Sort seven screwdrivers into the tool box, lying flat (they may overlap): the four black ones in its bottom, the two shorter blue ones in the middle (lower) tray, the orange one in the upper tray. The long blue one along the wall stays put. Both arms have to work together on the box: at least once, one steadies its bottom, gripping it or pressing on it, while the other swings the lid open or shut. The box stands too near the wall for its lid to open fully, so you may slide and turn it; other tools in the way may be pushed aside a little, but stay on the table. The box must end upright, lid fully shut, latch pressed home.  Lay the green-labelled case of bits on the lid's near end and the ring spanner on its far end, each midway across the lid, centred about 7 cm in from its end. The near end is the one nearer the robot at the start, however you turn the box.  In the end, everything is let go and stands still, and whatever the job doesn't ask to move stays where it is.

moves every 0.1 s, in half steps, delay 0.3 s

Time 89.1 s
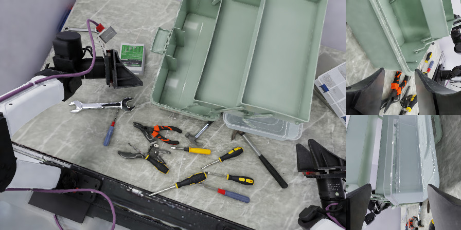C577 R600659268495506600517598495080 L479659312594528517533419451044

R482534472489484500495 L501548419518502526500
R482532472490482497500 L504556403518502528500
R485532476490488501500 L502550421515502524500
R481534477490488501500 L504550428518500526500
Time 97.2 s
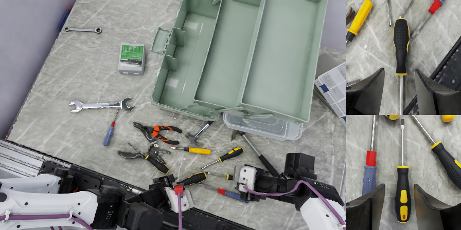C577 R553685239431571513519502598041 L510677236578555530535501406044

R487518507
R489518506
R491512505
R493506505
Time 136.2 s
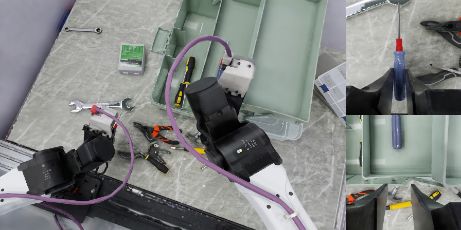C577 R533639290523570567596494473033 L457673272519576562595500470017

R529530450 L577420519502502482490
R542544439502502499500 L586406522503502478490
R535536449 L578414521503502480490
R537532455504500501500 L574418518502502480490
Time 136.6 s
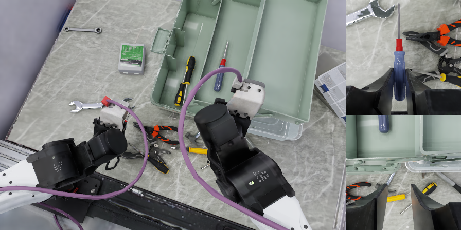C577 R537641280523569569596496472033 L466667275521578559595498469017

R540534456 L572418517500502483490
R550546444502500499500 L583410519500502483490
R543538453 L572420517502502482490
R535534460 L569420514502502482490
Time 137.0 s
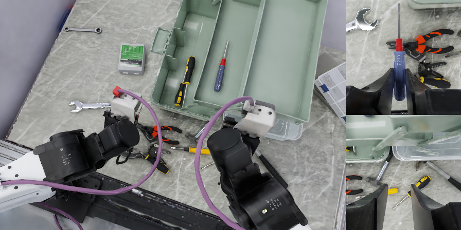C577 R542644271522567571596498472033 L475658277525578557594493468017

R530534464497496499500 L568418512500502483490
R534546458495496498500 L580408516500504483490
R527542463495496498500 L570418513502502482490
R515536471493494498500 L569422514503504484490
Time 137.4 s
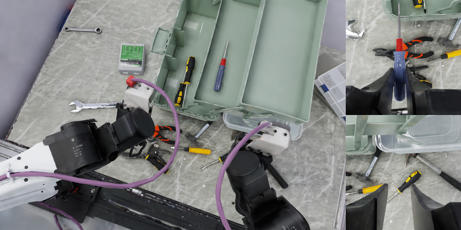C577 R549647264523564573595500470033 L485651280528579555594490467017

R508532480493494498500 L569424514501504485490
R508538480491494499500 L581414520500504483490
R508538480489494500500 L570422518500502483490
R503532484491494499500 L567432523500502483490
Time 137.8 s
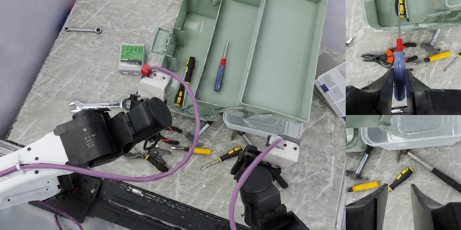C577 R553649260524562575595501469033 L495644282532579553593486465017

R497528491489494500500 L569442528498504484490
R495532491489494500500 L584440538498504482490
R493532492489494498500 L569446533500504483490
R493532492489494498500 L563456541500502483490
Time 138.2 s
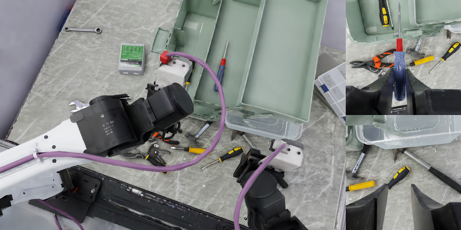C577 R555649258524562575595501469033 L505637285535579550591482464017

R495530493489494500500 L563464546501504485490
R496522495491496499500 L576464558502504482490
R497512497496496499500 L565468551505504483490
L560476551505506483490
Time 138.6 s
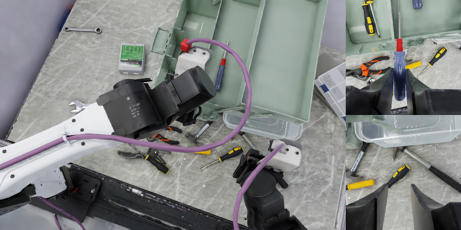C577 R555651258523563574595500470033 L515636289538580546590478463017

L565472553504508482490
L579466568507508476490
L567464559507506478490
L563484546509506482490
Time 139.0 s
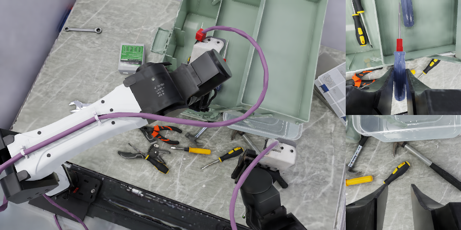C577 R555653257522565572596499472033 L523640296539582542590475464017

L561490534509506482490
L566488532510506480490
L563484533512504479490
L554478527512504479490
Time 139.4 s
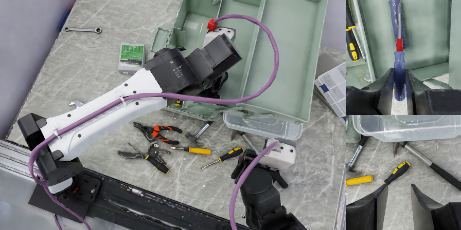C577 R554653257522565572596499472033 L531644303541582539589472464017

L546470522514502480490
L540474516513502483490
L534480511514502485490
L532484508512502485490
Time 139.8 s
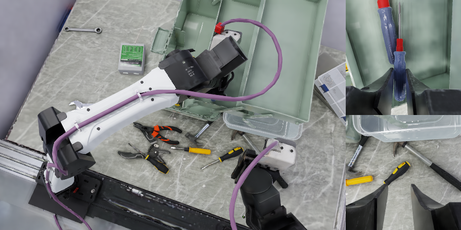C577 R554653257522565573596499472033 L536650305544582538588470463017

L530486506511502488490
L528482507511500488490
L526486508511500490490
L524488507509500490490
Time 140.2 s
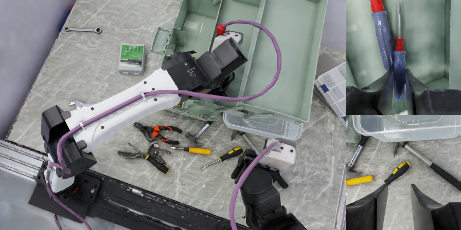C577 R554653257522565573596499472033 L538652306546580538587468462017

L520488503510500492490
L516486503508500493490
L514486504506500494490
L512484504507500495490
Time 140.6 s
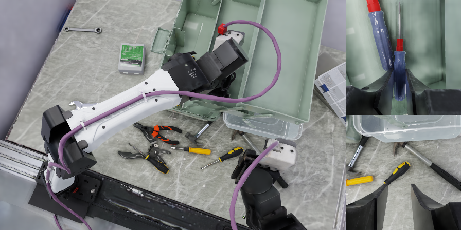C577 R554653257522565573596499472033 L539652307548579539586467462017

L515478505508498493490
L513478506508498493490
L513478506508498493490
L511480507506498494490
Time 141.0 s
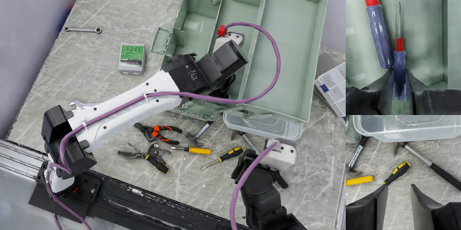C577 R554653257522565573596499472033 L540653306548579539586467461017

L506482506504498494490
L504486505
L501486504
L501488502
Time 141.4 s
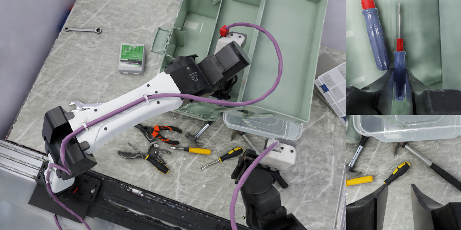C577 R554653257522565573596499472033 L541652306549577541586467461017

L500490500
L500490500
L500490500
L500490500
